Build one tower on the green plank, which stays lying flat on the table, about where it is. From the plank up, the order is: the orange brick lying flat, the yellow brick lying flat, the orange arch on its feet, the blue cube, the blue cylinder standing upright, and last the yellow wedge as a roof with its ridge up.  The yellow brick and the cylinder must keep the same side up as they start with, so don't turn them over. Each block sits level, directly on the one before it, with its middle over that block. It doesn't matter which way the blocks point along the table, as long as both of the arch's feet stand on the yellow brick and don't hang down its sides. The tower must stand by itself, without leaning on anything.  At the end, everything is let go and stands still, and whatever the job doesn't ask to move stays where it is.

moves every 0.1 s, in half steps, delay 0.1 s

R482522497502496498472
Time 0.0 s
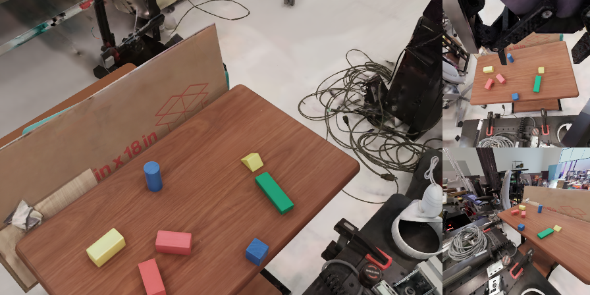C551 R560578363472595489433472431088e619514257

R464542496502492496472
R446564493504488496475
R436576495506484494485
R432582494506482494500
R450562497506486496500
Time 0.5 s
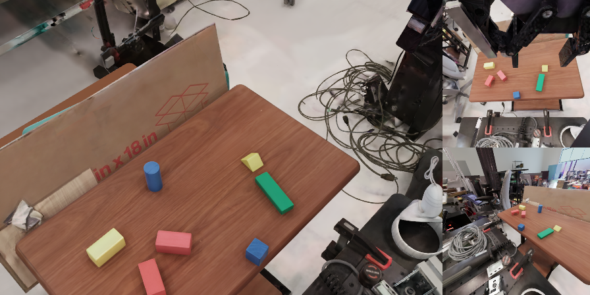C551 R550589361476596488437475426060e617513260

R450560497506486496500
R450560499508486498500
R442568497508484498500
R450556497506486498500
R448560495506486498500
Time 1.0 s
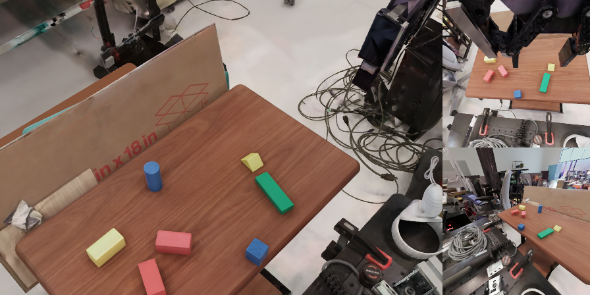C551 R542600360479597489442479421060e613511264

R444562497506486498500
R438570495506484498500
R448558495506486498500
R444560495504486498500
R440564497506486498500
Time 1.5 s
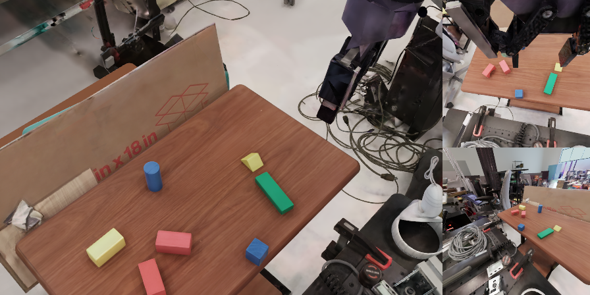C551 R534610359483598490447483417060e608510270

R434570497506484498500
R444558497504486500500
R444560495504486500500
R442564497504486500500
R434570497504484500500
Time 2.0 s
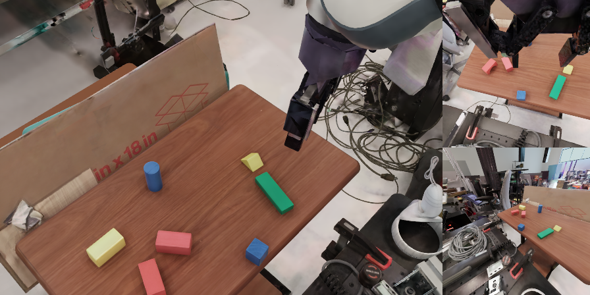C551 R524621358487599491454486412060e600509276

R444558495504488500500
R442562497504486498500
R440564497504486498500
R432568498504484498500
R442554501504488500500
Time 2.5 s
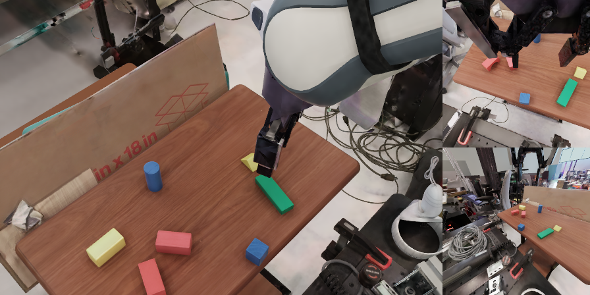C551 R515633356490599493461489409060e590509283

R440558503504488500500
R436562505504486500500
R430568502504484498500
R440556503504486498500
R436560503504486498500
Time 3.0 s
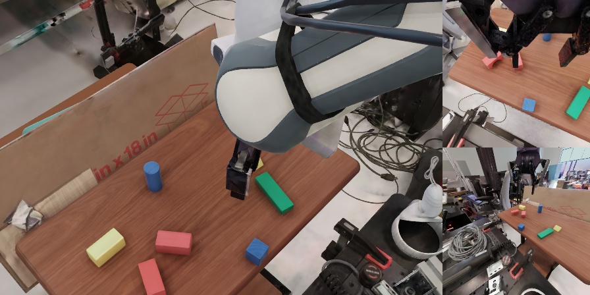C551 R506645355493600494468492405060e578511289

R434562503504486498500
R428570502504484498500
R440556503504488500500
R438562503504488500500
R436564503504486500500
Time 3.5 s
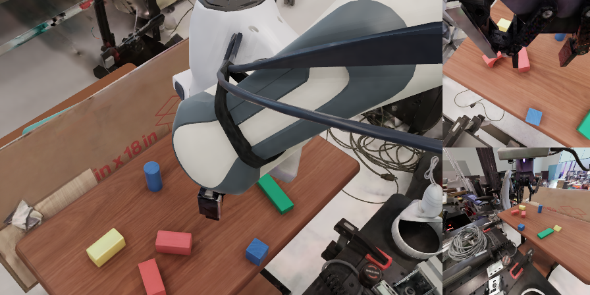C551 R497656354497600496475495403060e566516294

R428570500504484498500
R438558501504488500500
R440560503504488498500
R448556505504488498500
R452552505504488500500
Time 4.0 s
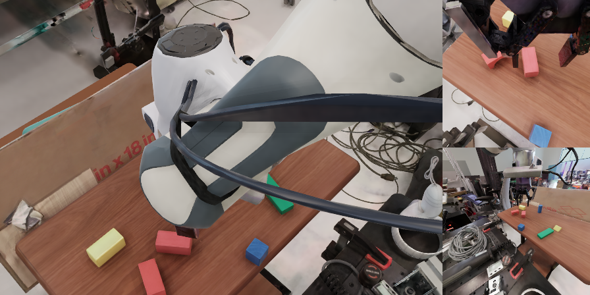C551 R487668352499600497483497402060e554523299

R456546508504488500500
R462536508504490500500
R470530508504492500500
R476524507504492500500
R480522507504494500500
